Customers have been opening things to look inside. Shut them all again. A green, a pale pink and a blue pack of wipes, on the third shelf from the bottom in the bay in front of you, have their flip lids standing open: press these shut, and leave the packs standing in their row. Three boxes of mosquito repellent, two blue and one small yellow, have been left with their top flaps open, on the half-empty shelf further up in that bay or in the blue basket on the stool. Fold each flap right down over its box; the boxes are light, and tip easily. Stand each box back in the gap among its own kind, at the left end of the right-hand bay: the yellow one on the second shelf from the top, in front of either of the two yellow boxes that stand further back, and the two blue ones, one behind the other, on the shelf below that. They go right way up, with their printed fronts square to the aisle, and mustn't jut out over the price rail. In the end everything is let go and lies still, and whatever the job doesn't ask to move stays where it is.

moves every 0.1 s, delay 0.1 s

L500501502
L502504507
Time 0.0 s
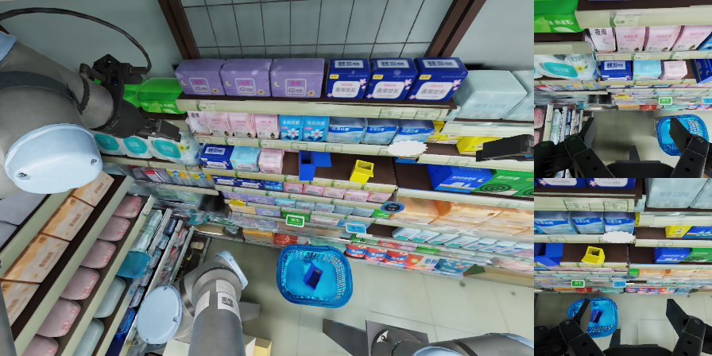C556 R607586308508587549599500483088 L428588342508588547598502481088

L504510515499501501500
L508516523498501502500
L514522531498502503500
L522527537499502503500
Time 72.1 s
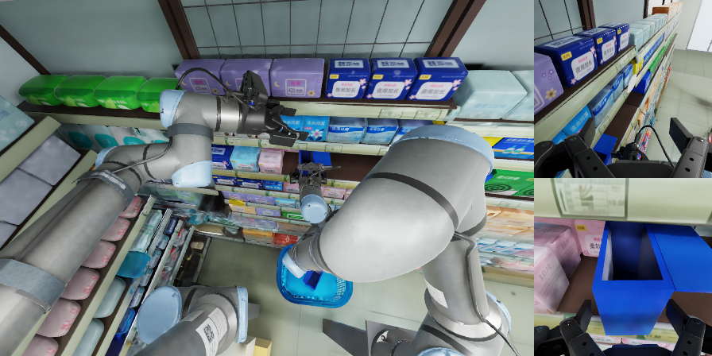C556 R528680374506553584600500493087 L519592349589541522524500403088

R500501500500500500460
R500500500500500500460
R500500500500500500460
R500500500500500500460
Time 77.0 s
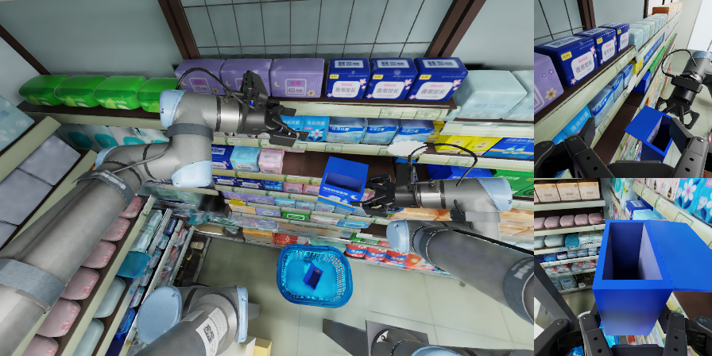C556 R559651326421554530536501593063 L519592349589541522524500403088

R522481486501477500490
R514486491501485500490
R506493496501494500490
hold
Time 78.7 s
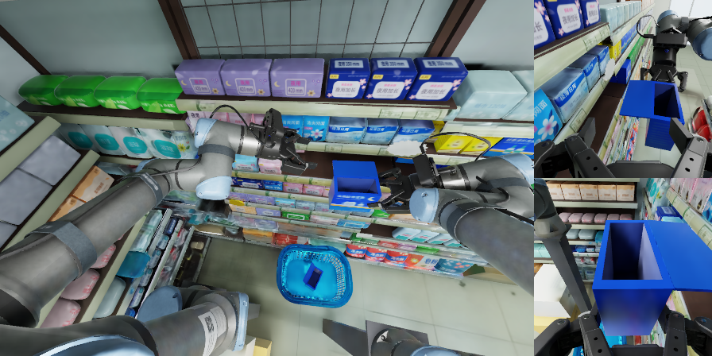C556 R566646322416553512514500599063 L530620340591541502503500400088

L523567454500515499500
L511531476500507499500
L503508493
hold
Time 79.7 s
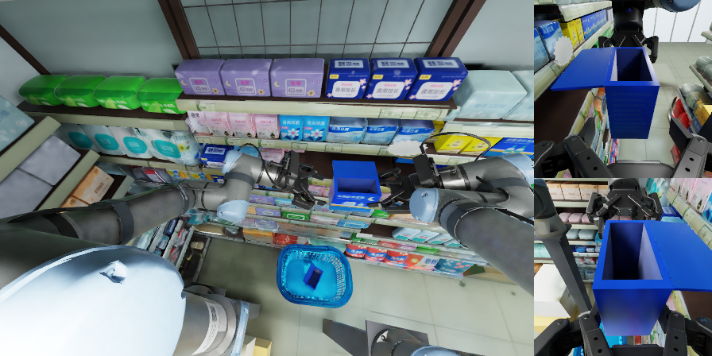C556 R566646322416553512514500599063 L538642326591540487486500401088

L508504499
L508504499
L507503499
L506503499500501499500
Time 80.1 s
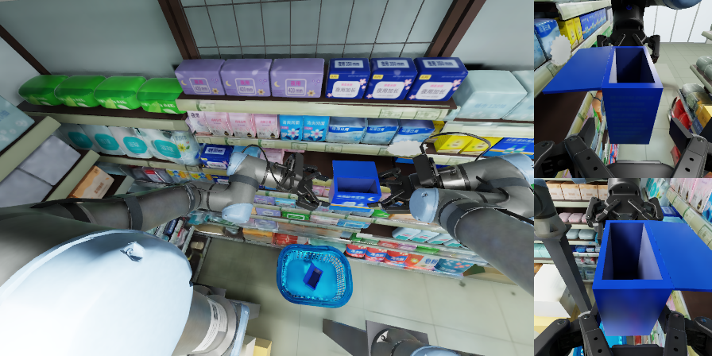C556 R566646322416553512514500599063 L541644325591540487486500401088

L506502500
L506502500
L506501500
L504502500
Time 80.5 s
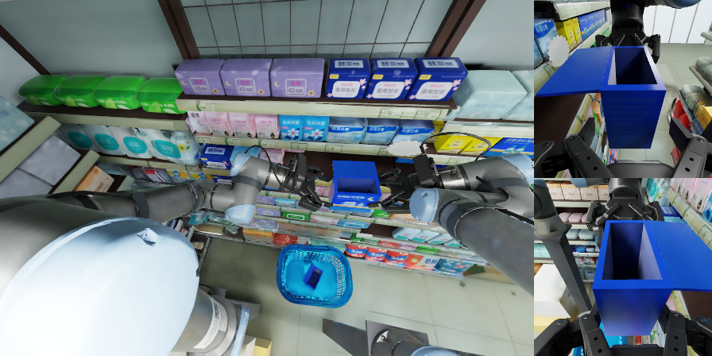C556 R566646322416553512514500599063 L543644325591539486485500401088

L504502500
L504502500
L503501500
L503501500
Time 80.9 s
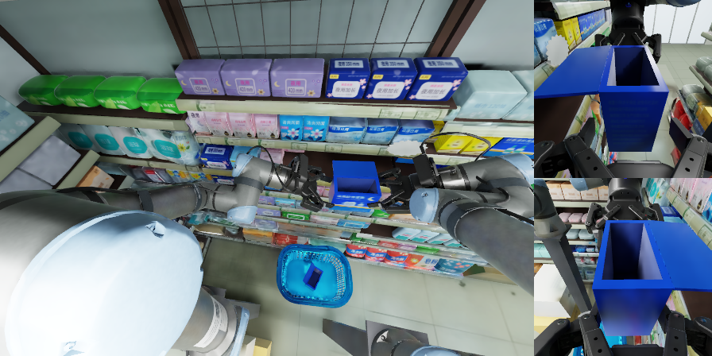C556 R566646322416553512514500599063 L545645325591539486485500401088

L502501500
L503501500
L503501500
L503501500
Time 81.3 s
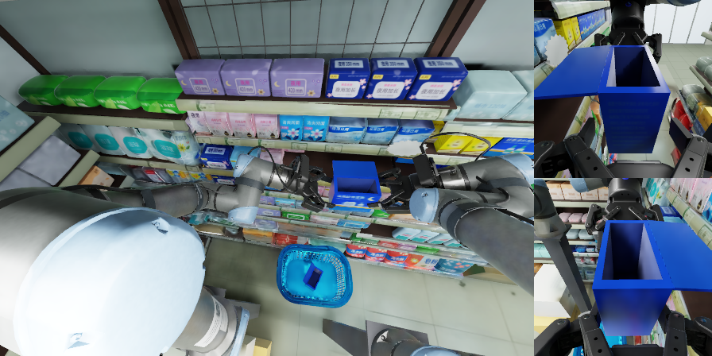C556 R566646322416553512514500599063 L545645325591539486485500401088

L503501500
L503501500
L503501500
L503501500
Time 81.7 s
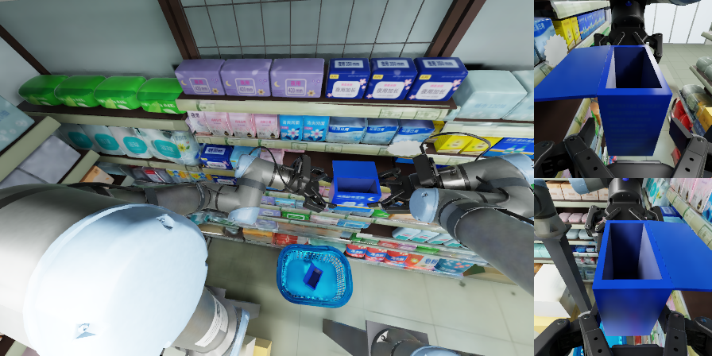C556 R566646322416553512514500599063 L546646325591539486485500401088

L503501500
L503501500
L501501500500500500460
L501500500500500500460
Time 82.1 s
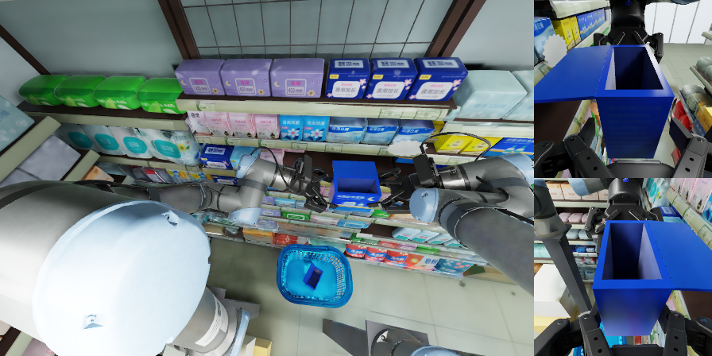C556 R566646322416553512514500599063 L547646324591539486485500401087

L500500500500500500460
L500500500500500500460
L500500500500500500460
L500500500500500500460
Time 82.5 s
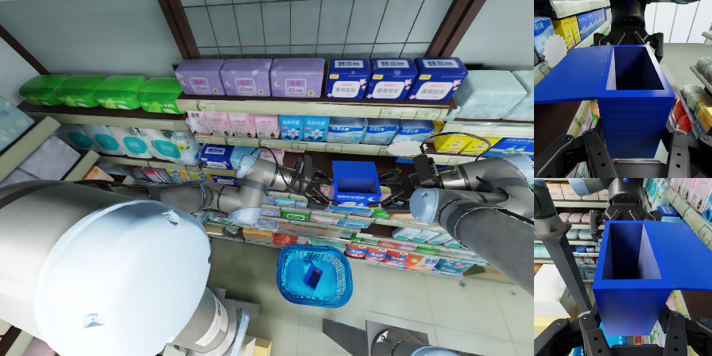C556 R566646322416553512514500599063 L547646325591539486485500401063

L500500500500500500460
hold
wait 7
R500500501500500500525
R500500501500500500525
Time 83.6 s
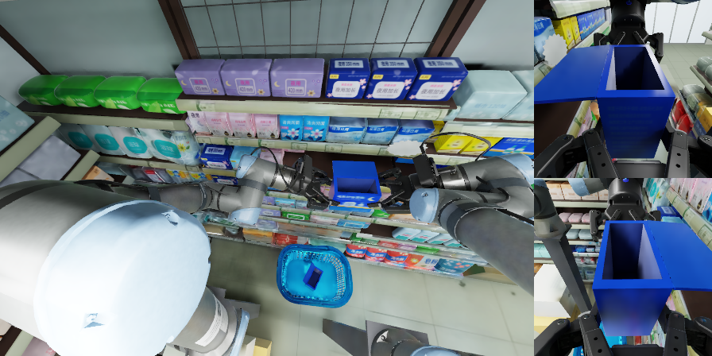C556 R566646322416553512514500599063 L547646325591539487485500401063

R500500501500500500525
R500500500500500500518
hold
hold
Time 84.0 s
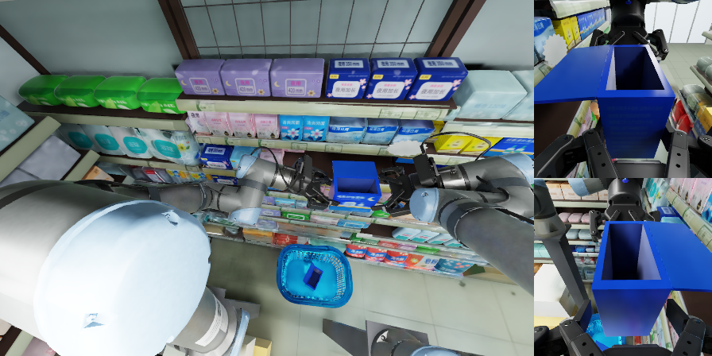C556 R566645322416553512514500599087 L547646325591539487485500401063

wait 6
R498490503500500499500
R496479505499500498500
R495472505
R497474503
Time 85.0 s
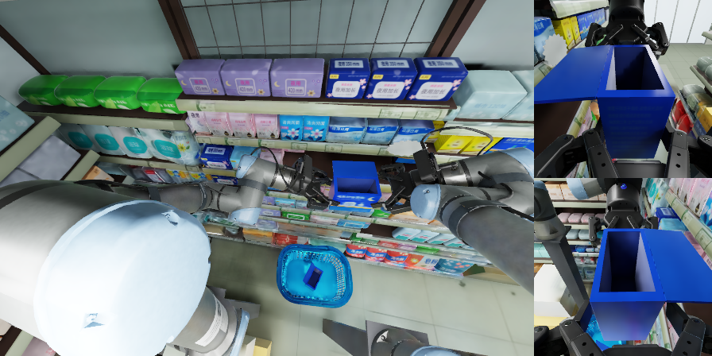C556 R565641323417554512514501599087 L547646325591539487485500401063

R498477501
R499477501
R499476500
R499475500
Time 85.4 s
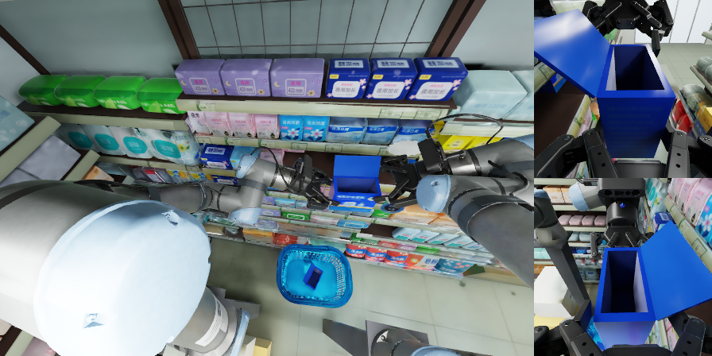C556 R564633323417555511514501599087 L547646325591539487485500401063

R498474498
R497473497
R495475487
R492476479
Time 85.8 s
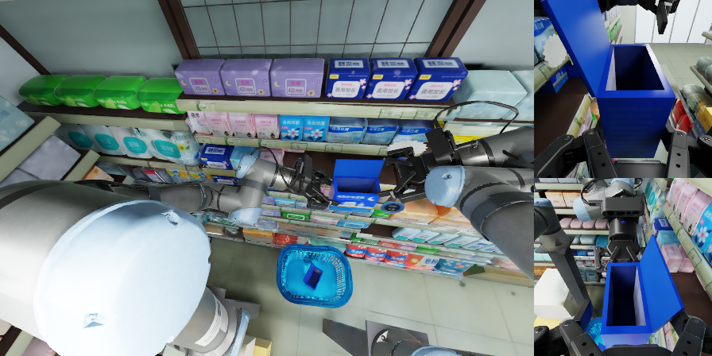C556 R563624323417555511514501599087 L547646325591539487485500401063

R492487477500500498500
R493496482500500497500
R493506488500500496500
R491507490500500496500
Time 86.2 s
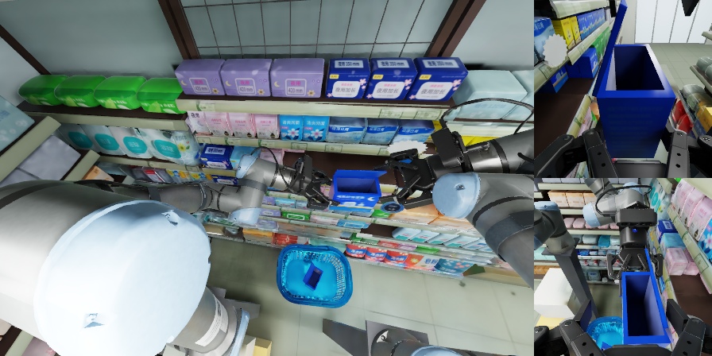C556 R561620316418556511514501599087 L547646325591539487485500401063

R489508494500500496490
R488508496499500496490
R491505499500500497490
R492504500500500498494
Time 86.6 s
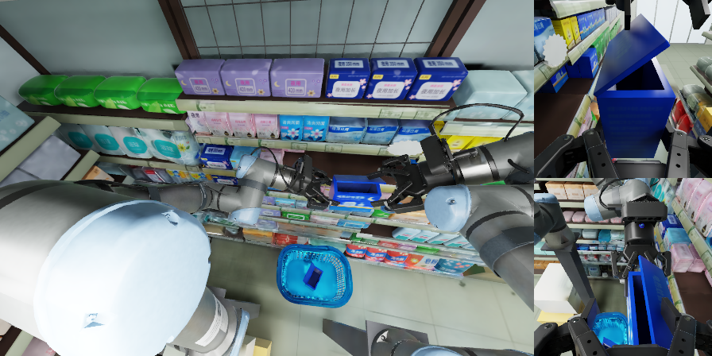C556 R557623314421560511514500599078 L547646325591539486485500401063

R492504500500500498494
R491505500500500498494
R492504501500500498494
R493502502500500498495
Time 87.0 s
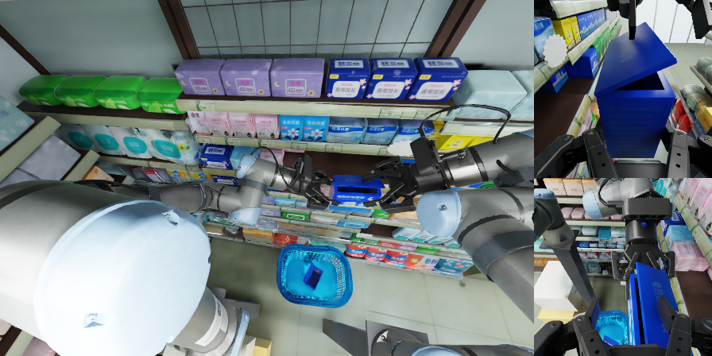C556 R554624314422562511514500599071 L547646325591539486485500401063

R492502502500500498495
R493502502
R494502502500500499495
R495502502500500499495
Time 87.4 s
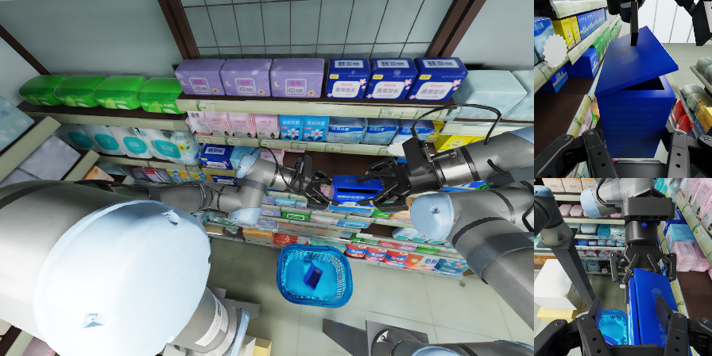C556 R551625314424564511514500599066 L547646325591539486485500401063

R495502501499500499495
R496502501
R496502501
R496501502
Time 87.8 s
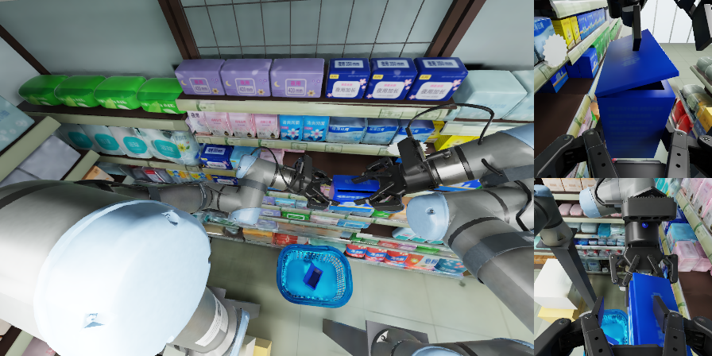C556 R549625315424564510514501599061 L547646325591539486485500401063

R497501501
R498501501500500499495
R498502501500500499495
R498502501500500499495
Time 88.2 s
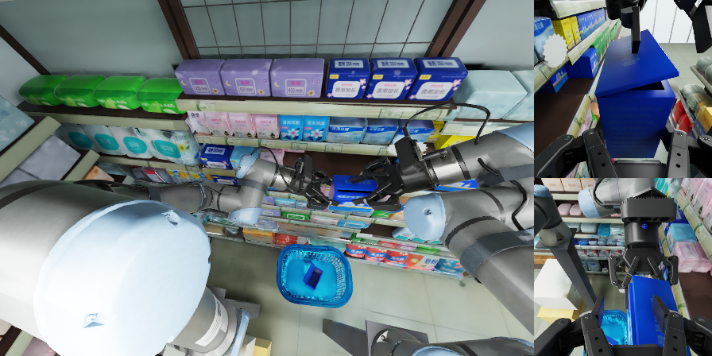C556 R548626315424565510514501599059 L547646325591539486485500401063

R498501501
R498501501
R497501501
R497502501
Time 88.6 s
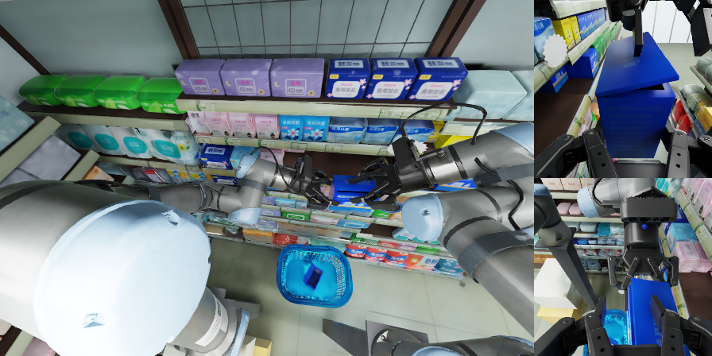C556 R547626316425565510514500599056 L547646325591539486485500401063

R497502500
R498502501
R498501501500500499500
R498501501
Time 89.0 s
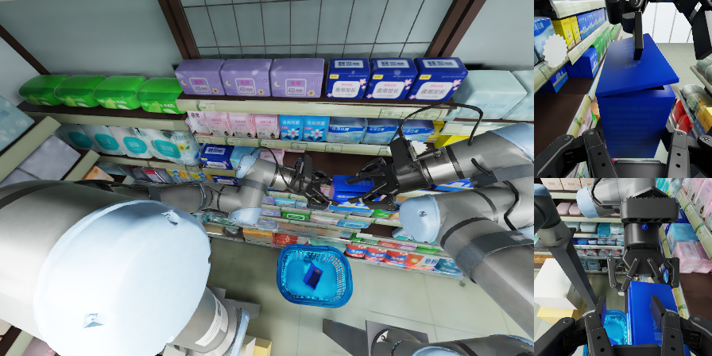C556 R546626316425565510514500599056 L547646325591539486485500401063

hold
hold
hold
hold
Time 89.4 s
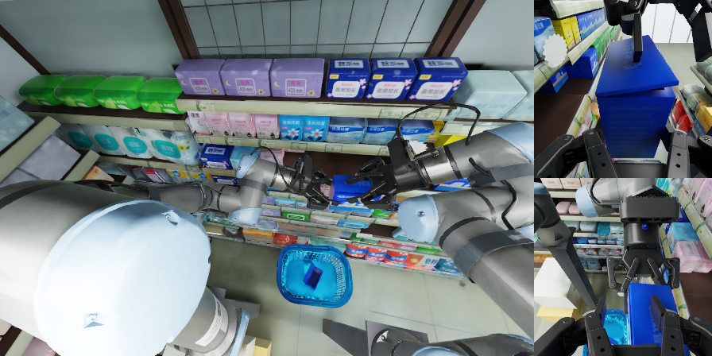C556 R546626316425565510514500599056 L547646325591539486485500401063

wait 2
R500501500
R500502500
R500503500
R500503500
R500503500
R500502500
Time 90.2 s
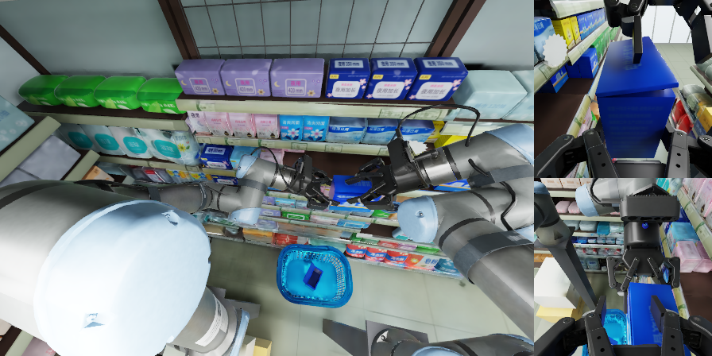C556 R546627316425565511514500599056 L547646325591539486485500401063

R500502500
R500503500
R500503500
R500503500
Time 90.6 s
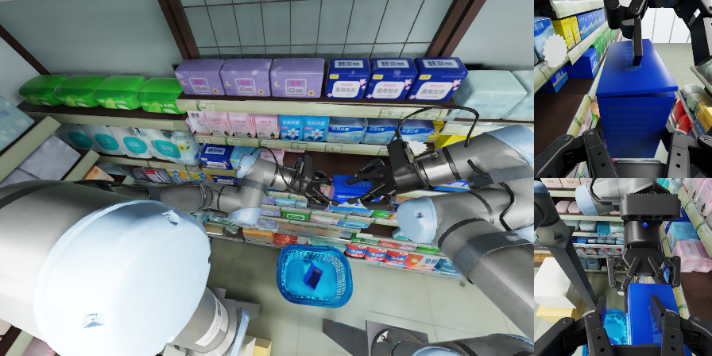C556 R546628316425565510514500599056 L547646325591539486485500401063

R500502500
R500503500
R500502501
R500503501
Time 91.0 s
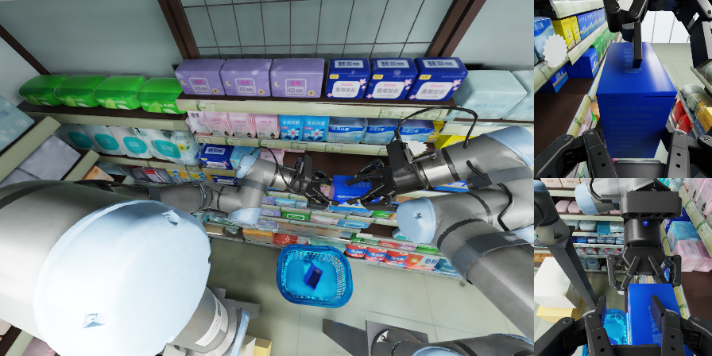C556 R546628316425565511514500599056 L547646325591539487485500401063

R500500500
hold
hold
hold
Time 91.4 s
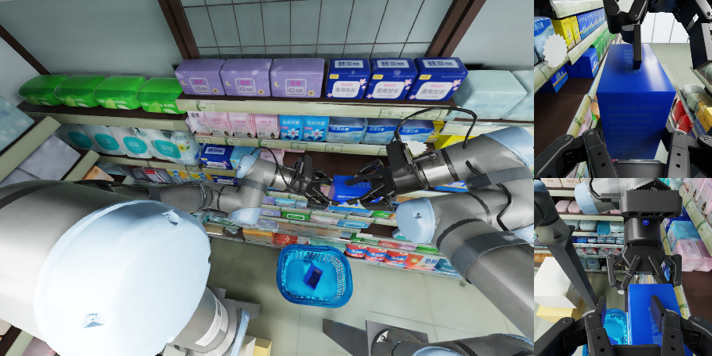C556 R546629316425565510514500599056 L547646325591539487485500401063

hold
R509489500500504501500
R519479499501509501500
R525476498501515502500
R524481497501517502500
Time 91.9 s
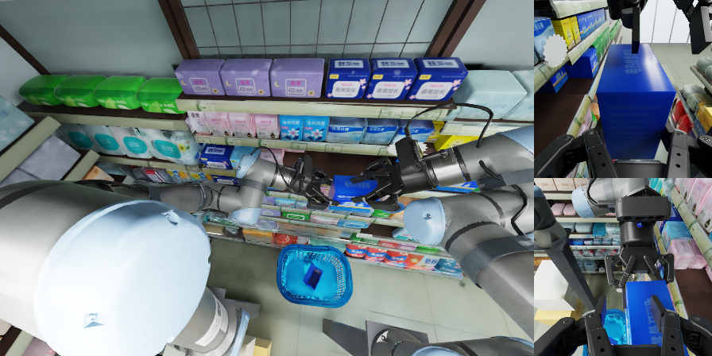C556 R550624316425565516521500598056 L547646325591539486485500401063

R523486498501519502500
R523486498501519502500
R523486498501519502500
R523486498501519502500
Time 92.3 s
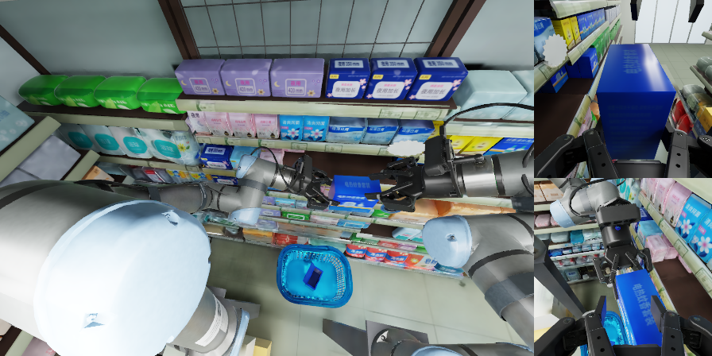C556 R558618315429563533542500591056 L547646325591539486485500401063

R524486498501519502500
R523486498501519502500
R524486497501519502500
R523486497502519502500
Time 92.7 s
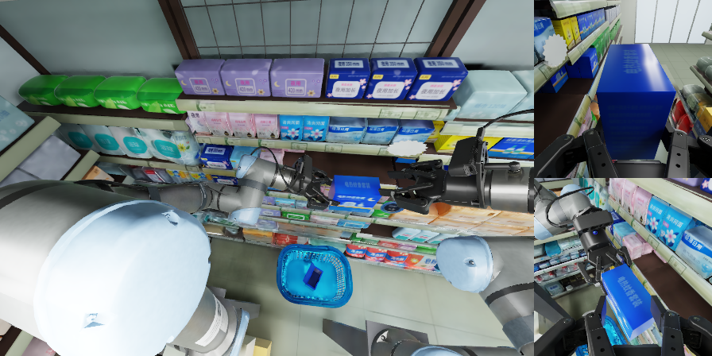C556 R566613314438561550562500578056 L547646325591539486485500401063

R516491498501512502500
R507496500501505501500
hold
hold
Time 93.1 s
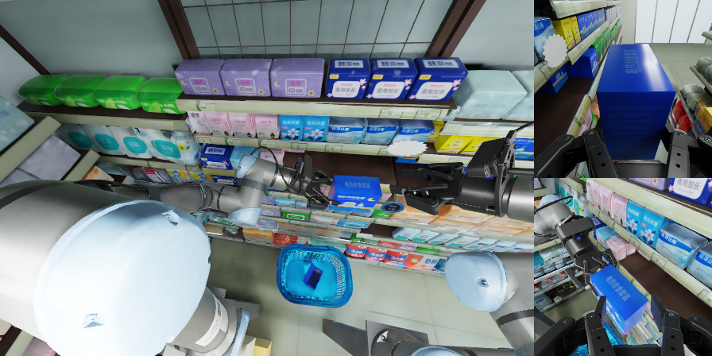C556 R571610314444559559572500569056 L547646325591539486485500401063

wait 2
R501502501
R505504505500502500500
R511508511500504500500
R518513518500507500500
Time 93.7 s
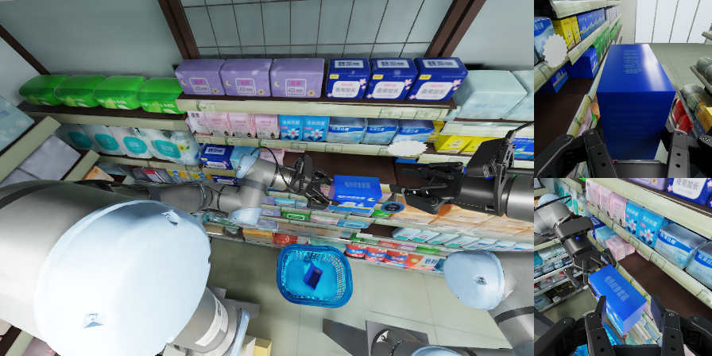C556 R572611315445559559573500568056 L547646325591539486485500401063

R524518523501509500500
R531522526502511500500
R537526527502513500500
R542529527502514501500
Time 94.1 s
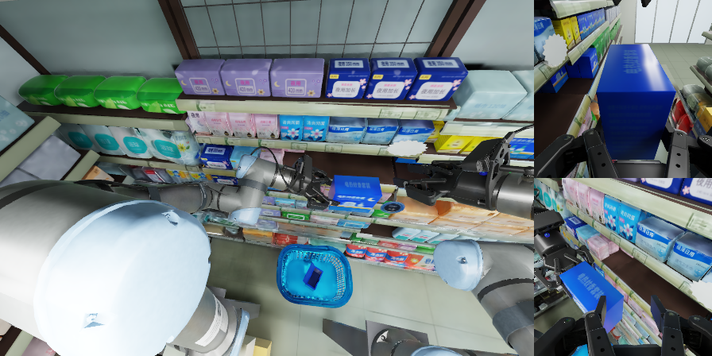C556 R581617323452558566580498560056 L547646325591539487485500401063

R546532525502516501500
R550535522503517501500
R554537517503518501500
R556538512503518501500
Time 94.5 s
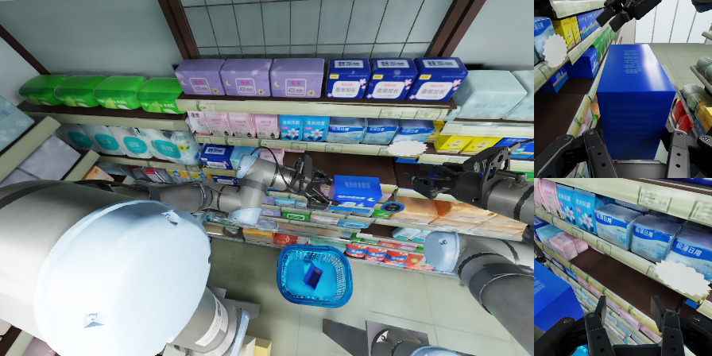C556 R598629332465555576590497543056 L547646325591539487485500401063

R557538506503518501500
R556538500503518501500
R555537494504518501500
R553535488504518502500
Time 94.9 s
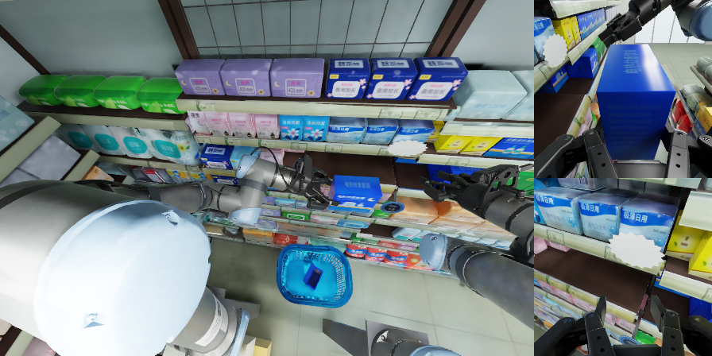C556 R618642334483551584598497522056 L547646325591539487485500401063

R550533484504517502500
R546530480504517502500
R541527478504515501500
R536523476504514501500
